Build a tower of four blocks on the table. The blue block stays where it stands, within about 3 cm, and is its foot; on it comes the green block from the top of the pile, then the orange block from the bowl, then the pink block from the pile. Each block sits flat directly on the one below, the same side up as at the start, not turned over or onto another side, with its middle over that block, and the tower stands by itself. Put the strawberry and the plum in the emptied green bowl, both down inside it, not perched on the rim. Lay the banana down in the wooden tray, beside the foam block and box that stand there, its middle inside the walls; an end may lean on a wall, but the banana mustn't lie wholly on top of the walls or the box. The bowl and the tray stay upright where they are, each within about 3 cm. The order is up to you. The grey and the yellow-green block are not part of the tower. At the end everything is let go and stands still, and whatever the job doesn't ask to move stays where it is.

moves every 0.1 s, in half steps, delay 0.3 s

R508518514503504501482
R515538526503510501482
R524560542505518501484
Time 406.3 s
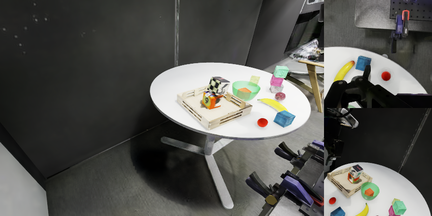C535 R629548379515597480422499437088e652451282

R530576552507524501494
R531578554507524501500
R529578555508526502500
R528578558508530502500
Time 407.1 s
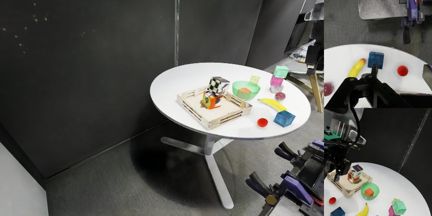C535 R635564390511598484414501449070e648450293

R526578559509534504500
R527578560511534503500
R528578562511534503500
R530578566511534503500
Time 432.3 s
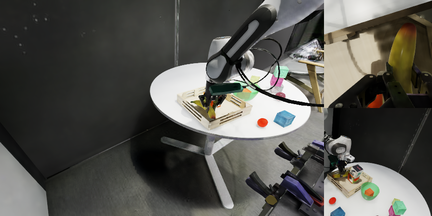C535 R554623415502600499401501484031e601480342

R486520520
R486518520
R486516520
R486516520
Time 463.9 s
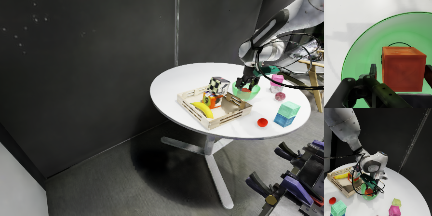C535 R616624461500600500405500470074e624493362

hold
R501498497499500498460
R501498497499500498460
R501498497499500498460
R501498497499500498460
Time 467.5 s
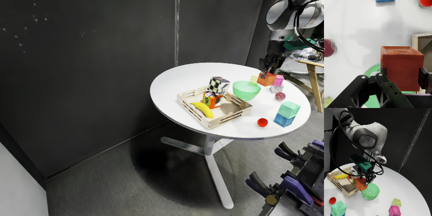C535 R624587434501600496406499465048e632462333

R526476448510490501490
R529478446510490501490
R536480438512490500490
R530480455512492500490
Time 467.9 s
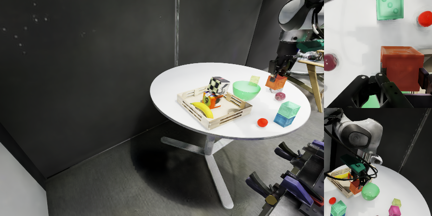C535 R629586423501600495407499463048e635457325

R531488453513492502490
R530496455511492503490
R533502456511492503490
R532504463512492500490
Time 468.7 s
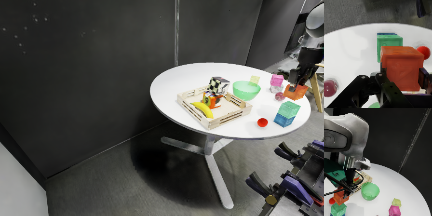C535 R638588402501600495409499459048e642452310

R509510525512494500490
R510510526510496501490
R511510528509496500490
R511512531509496500490
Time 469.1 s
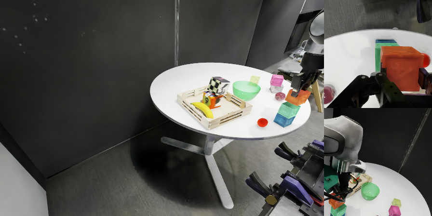C535 R638591398500600496409499458048e642452309

R509510532509496500490
R508506534510496501490
R508502534510496501490
R506498535510498501490
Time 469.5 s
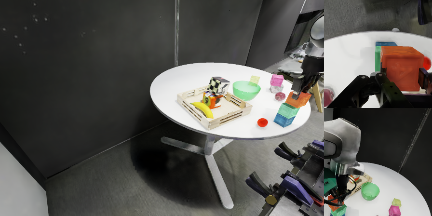C535 R639593397501600496409499458048e642452310

R506496535510498501490
R505496536510498501490
R505496536510498501490
R503496530507498501490
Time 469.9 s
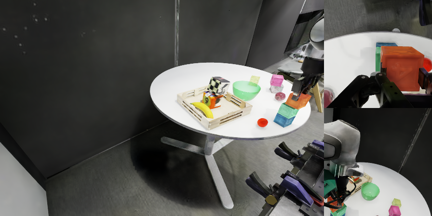C535 R639595397501600496410499457048e642452310

R501498522
R499498514
R497498511
R496500505
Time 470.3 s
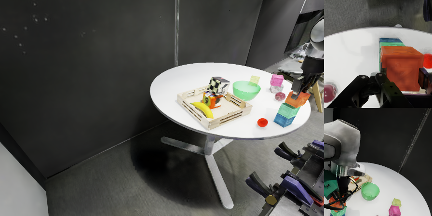C535 R640594400501600500410501457048e642452311

hold
hold
hold
hold
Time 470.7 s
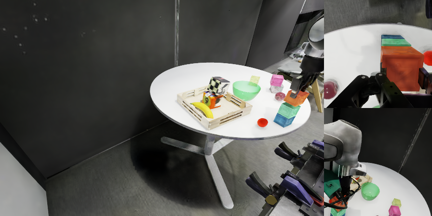C535 R640594402501600501410501456048e642453312

hold
R501504497
R499510498
R499516498
R499520498498502501490
R500516500
R500510500
R501506502
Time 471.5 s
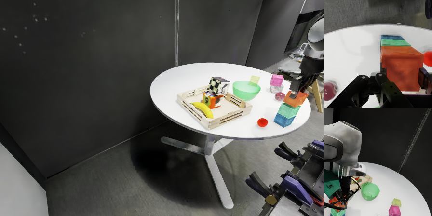C535 R640595401500600500410501457048e641453313

R500502504
hold
hold
hold
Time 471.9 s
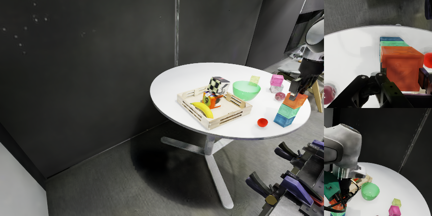C535 R640597401500600499410500457048e641453314

hold
R500500500502500499540
R500500500500500500540
R501500497500500500540
R501500497500500500533
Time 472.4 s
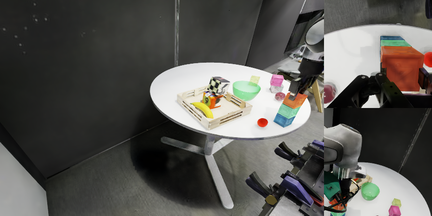C535 R640597402500600500410500457048e641453314

R501500497500500500524
R501500497500500500515
R501500497500500500505
hold
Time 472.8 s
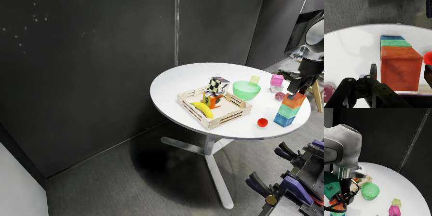C535 R640597402500600500410500457078e641453315

hold
R501474497
R501448497
R483414494500510500500
R465386488499518498500
R438398480499530498500
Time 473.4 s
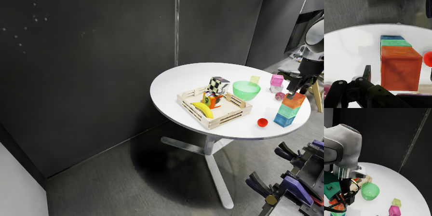C535 R640596402500600501410500457088e641453313

R418424473499538498500
R423454470496536498500
R421486467495540496486
R421504467495546496486
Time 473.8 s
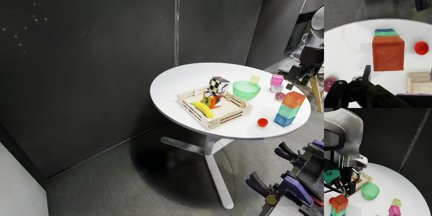C535 R634585403499600502406499465088e643451306

R441508469495538496489
R444528474496540498500
R449548479498546497500
R462546485498538497500
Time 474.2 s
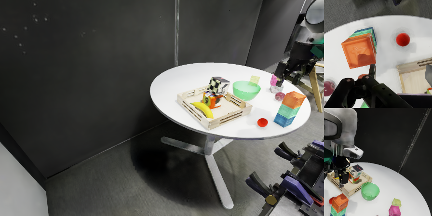C535 R622581400499600501402499483075e642451302

R469566490499540498500
R478580494499544498500
R486568496499538498500
R488576495497538499500
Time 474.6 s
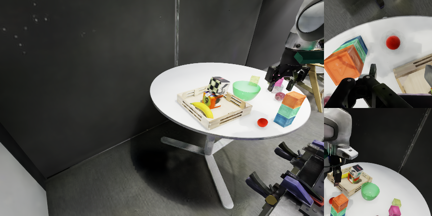C535 R615586397500600501400500501074e639451305

R489574497498536501500
R491572496498536501500
R491558496500528500500
R491550496499524498500
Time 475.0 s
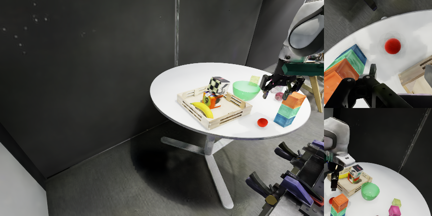C535 R614596397500600500402500518074e636453312

R491542496499520498500
R491536496500520500500
R490532499500518500500
R490528499500516500500
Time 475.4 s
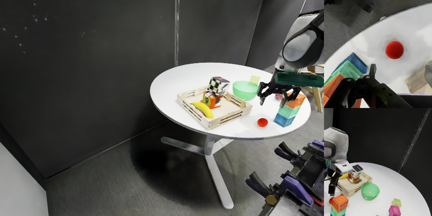C535 R614605397500600500405500530074e633455320

R490524499500514500500
R490522499500512500500
R490522499500512500500
R490520499499512498500
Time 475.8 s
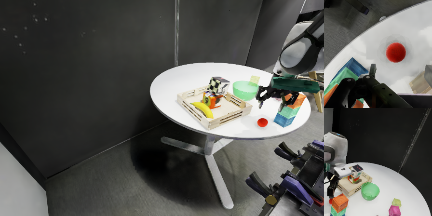C535 R614609397500600500407500536074e632457323

R490514499499510498500
R488510500500508500500
R489504501500506500500
R490502503
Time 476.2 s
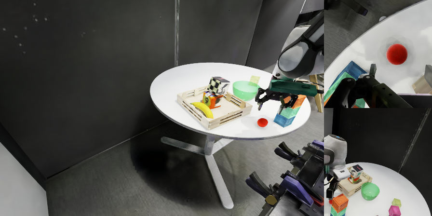C535 R614612397500600500408500539074e631458325

R491502500
R491502500
R492502502
R494502501
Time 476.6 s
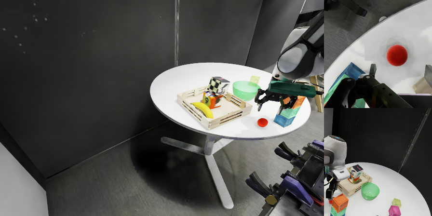C535 R614613397500600500408500540074e631458326

hold
hold
hold
R504500500
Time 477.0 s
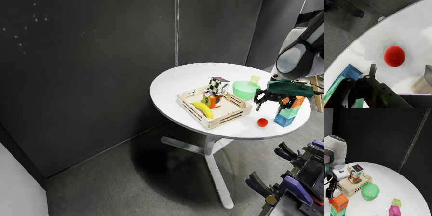C535 R612613397500600500409500541074e630458326

R504498500
hold
hold
hold
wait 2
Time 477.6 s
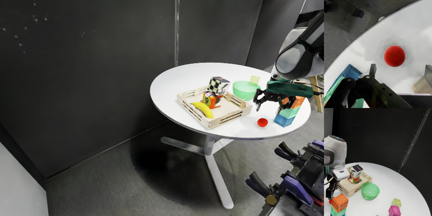C535 R612613397500600500409500542074e630459327

R500514500
R502532499
R502550499
R500562500
R498562501
R496552505
R494542506
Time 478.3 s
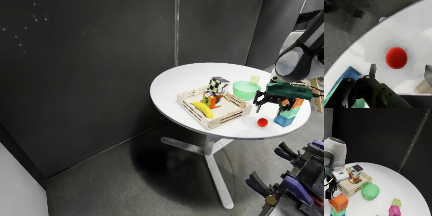C535 R613616396500600500410500543074e629460329

R495534507
R497530506
R497528506
R498526504
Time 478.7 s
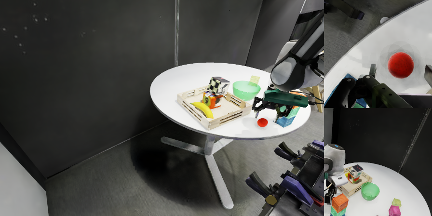C535 R613623396501600500410501543074e626464335

R498526504
R498524504
R498518504
R496512505
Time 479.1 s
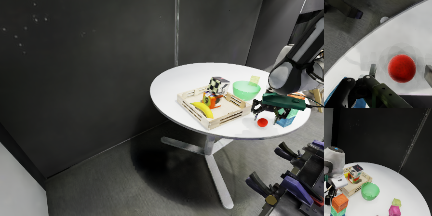C535 R613627396501600500410502543074e625466337

R496508505
R496504505
R498504504
R497504502
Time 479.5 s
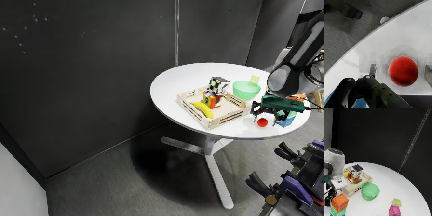C535 R613629396502600500410502543074e625467339

R498504501
hold
hold
hold
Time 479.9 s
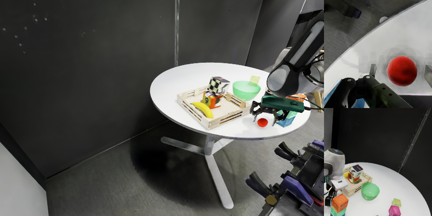C535 R613629397501600500409501542074e625467340

hold
hold
hold
R500498500500500500460
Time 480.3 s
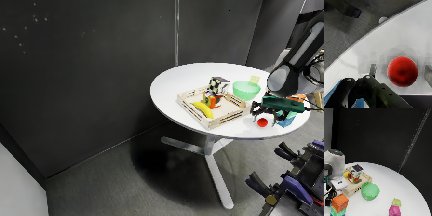C535 R613629397500600500409500541074e626468340

R500498500500500500460
R500498500500500500460
R500498500500500500460
R500498500500500500460
R500498500500500500460
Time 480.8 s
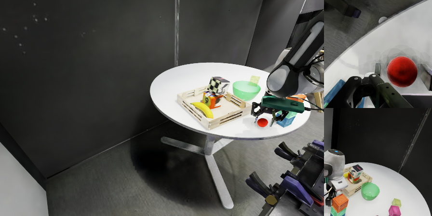C535 R613629397500600500409500541057e626468340

R500498500500500500460
R500474500500500500460
R501448502
R493412520496500500490
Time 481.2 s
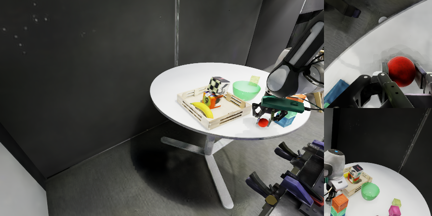C535 R613629397500600500409500541043e626467340

R488382535494500501490
R481384552493500499490
R479400565493500499490
R479424567493500499490
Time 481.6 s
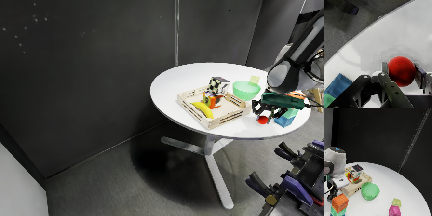C535 R612624399499600500409499542043e627465337

R489458545492500498490
R492472551492500498490
R492480560491500496490
R489480578489500497490
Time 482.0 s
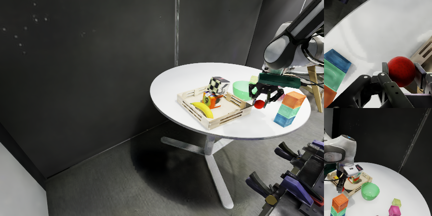C535 R607610409497600499409498541043e629461331

R494488563492500498490
R501490571492500498490
R508488574490500499490
R510484586488500500490
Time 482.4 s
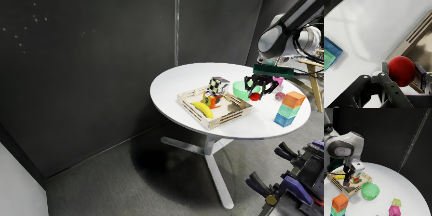C535 R605605418497600497409498541043e628462333

R509488568490502499490
R517488573490502499490
R524488574490500499490
R530482584490500499490
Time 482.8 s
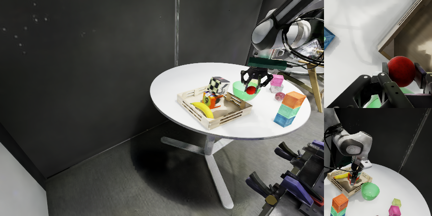C535 R604601428496600495409498541043e627465338

R526488566492500498490
R531494570492500498490
R534502572490500499490
R540506583490500499490
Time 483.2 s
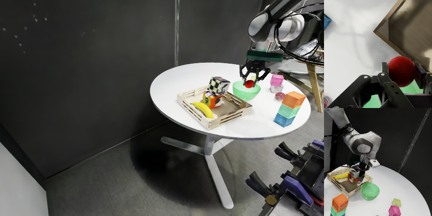C535 R606598439495600493409498541043e628470343

R539534577490500499490
R536564567490500499490
R528586553490500499490
R516602532490500499490
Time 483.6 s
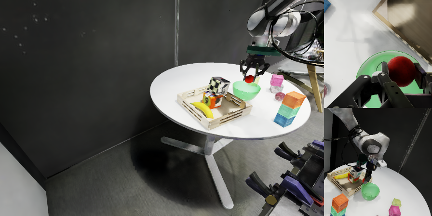C535 R610597449494599491409498541043e628475349

R508602518492500498490
R503590510494500497490
R502574508
R500558509
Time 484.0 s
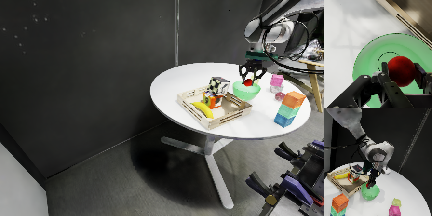C535 R614606455493599489409498541043e629484357

R501546506
R501538506
R500532504
R500528504
